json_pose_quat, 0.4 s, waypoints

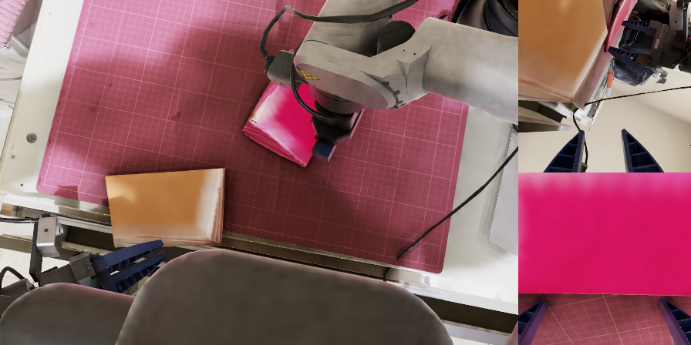R 351 -113 14, -7 -16 -98, 96 -28 -2, 95. L 112 110 67, 59 -77 -22, 43 7 90, 31. Camera 141 5 840, 14 -1 -99, 19 -98 4
{"right": {"position": [0.351, -0.113, 0.014], "rotation": [0.045, 0.796, 0.599, -0.075], "gripper": 0.095}, "left": {"position": [0.112, 0.110, 0.067], "rotation": [0.620, 0.676, 0.391, 0.081], "gripper": 0.031}}

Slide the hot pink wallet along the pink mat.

{"right": {"position": [0.357, -0.106, 0.015], "rotation": [0.026, 0.811, 0.584, -0.032], "gripper": 0.096}, "left": {"position": [0.093, 0.137, 0.040], "rotation": [0.627, 0.648, 0.382, 0.203]}}
